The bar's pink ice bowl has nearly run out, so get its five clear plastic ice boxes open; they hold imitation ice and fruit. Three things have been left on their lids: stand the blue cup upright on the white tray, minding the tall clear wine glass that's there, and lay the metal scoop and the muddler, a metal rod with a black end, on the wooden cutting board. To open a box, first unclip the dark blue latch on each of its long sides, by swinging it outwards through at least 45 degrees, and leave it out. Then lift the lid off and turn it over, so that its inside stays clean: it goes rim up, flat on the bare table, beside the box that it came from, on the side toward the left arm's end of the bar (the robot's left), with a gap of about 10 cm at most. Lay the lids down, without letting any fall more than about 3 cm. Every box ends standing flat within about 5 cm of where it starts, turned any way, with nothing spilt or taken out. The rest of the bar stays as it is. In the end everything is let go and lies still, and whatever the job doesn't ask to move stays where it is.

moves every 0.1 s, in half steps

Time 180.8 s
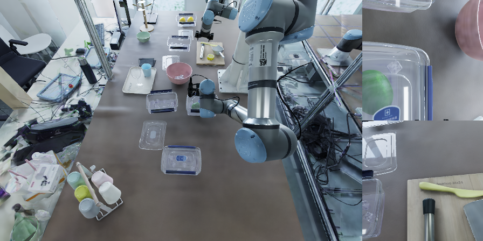C553 R547721621500586551599509485088 L535726471504579561505438579032

L500514502
L500514502
L500512502
L500512502
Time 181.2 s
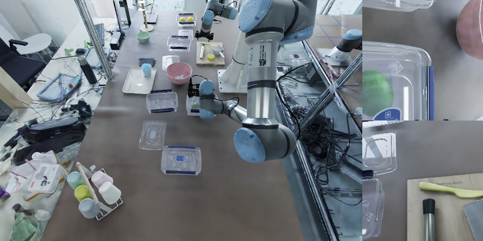C553 R547721621500586551599509485088 L535727472504579561505438579032

L500512502
L500512502
L502512502
L502510502
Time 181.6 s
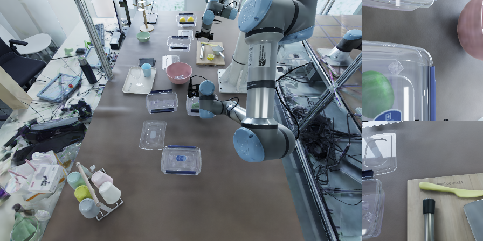C553 R547721621500586551599509485088 L535728472504579561505438579032

L502510502
L500510500
L500510500
L500510500
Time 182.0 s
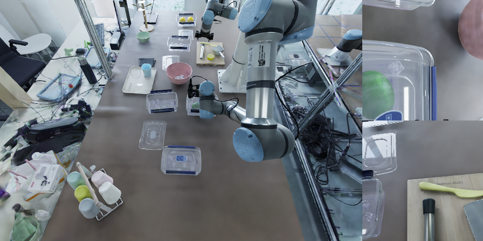C553 R547721621500586551599509485088 L535729472504579561505438579032

L500512500
L500510500
L500508500
L502506498
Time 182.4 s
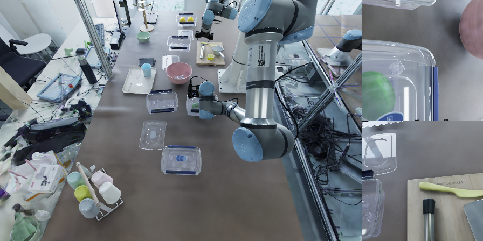C553 R547721621500586551599509485088 L534730472504579561505438579032

L502506498
L502504498
L502504498
L502504498
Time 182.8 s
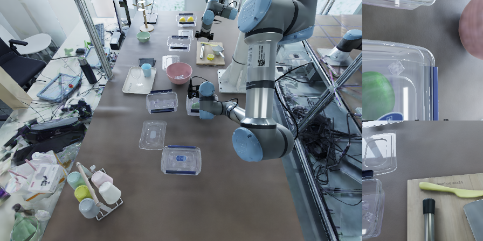C553 R547721621500586551599509485088 L535730473504579562505438578032

L502504498
L502504498
L502504498
L502504498
L500504498
L500504498
L500504498
L500498498
L502490498
L501488508
L502484518
L501486528
